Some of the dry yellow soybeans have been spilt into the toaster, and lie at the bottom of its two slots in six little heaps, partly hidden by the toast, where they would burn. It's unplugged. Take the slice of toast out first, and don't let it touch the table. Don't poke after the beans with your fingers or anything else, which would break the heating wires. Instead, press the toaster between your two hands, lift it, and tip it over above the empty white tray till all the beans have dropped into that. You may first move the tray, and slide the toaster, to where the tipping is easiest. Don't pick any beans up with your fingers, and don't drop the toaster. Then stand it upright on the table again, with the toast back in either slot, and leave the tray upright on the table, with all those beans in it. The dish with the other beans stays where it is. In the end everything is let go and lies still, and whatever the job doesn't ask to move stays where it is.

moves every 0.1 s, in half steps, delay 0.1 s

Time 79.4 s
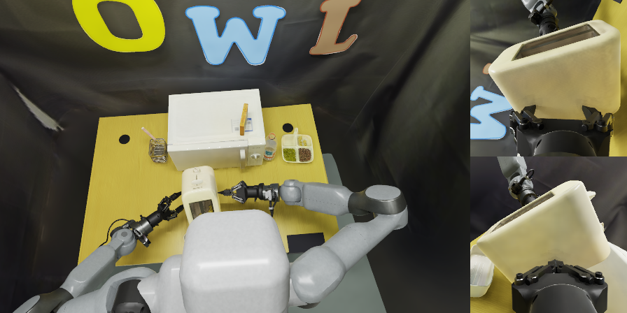C565 R476789344404527506491449586000e613709304 L448785338578513561505596472090e357725225

R450478487515486509500 L492480486517492499500
R449482484515486509500e477528519 L491482488517494499500
R448482481517484510500e475532518 L489484487521496501500
R447482480518484513500 L487484487521496501500
R451482480516486512500 L490486489518498501500
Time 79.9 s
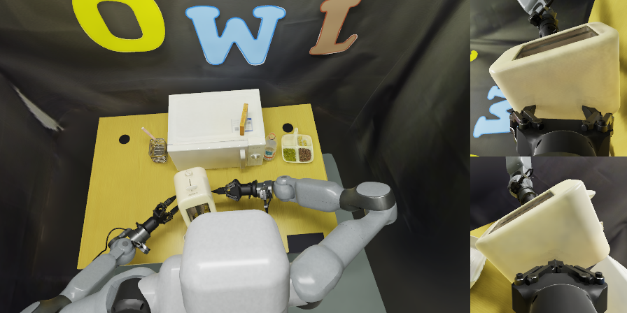C565 R469788346403523502486437576000e608714309 L442785336573506568503599488090e358724221

R451484480518486513500 L492488490521498503500
R450486478520484514500 L490488489526496504500
R449488477521484515500 L488492488524496503500
R456492469524486514500 L495496481527498505500
R462496461525488517500 L503498476530500508500
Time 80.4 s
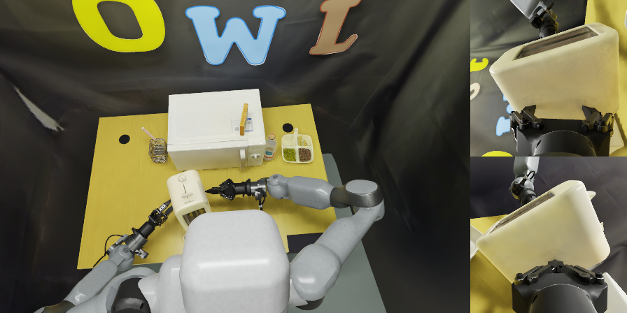C565 R461789346401516497486421560000e602721312 L436786333569496572497600509090e361728217

R470496461520488514500 L506498478525502505500
R477488456521490515500 L513488478526504506500
R483476455527492518500 L520478475532506509500
R485478459519494516500e493508503 L522480478524506507500
R488474458515494514500e494500506 L522478478520506505500
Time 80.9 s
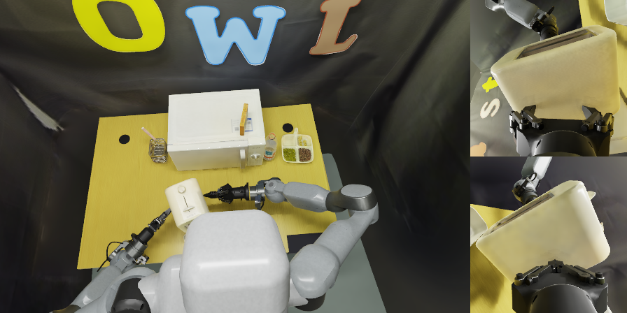C565 R460789341400507496492409540000e601727311 L435788327570487570487594531090e365734214

R488470453521492512500 L521470476525506505500
R488470458516492512500 L521472480521506503500
R490472459516494512500 L521474480520506505500
R491472457518494513500 L522472478522506506500
R490472454518494513500e496500502 L523474477522506506500
